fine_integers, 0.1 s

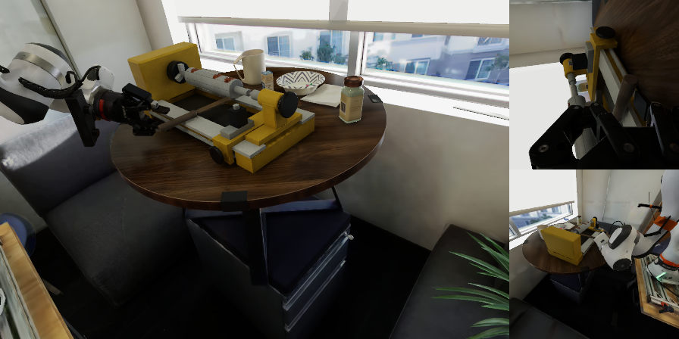R 505 18 74, 48 -84 -24, -3 26 -97, 48. Camera 218 -588 370, 54 59 -60, 67 -73 -11
50454,1807,7362,-4612,21704,-16518,4774

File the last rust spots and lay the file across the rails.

51671,1120,6290,-4680,21583,-16426,4786
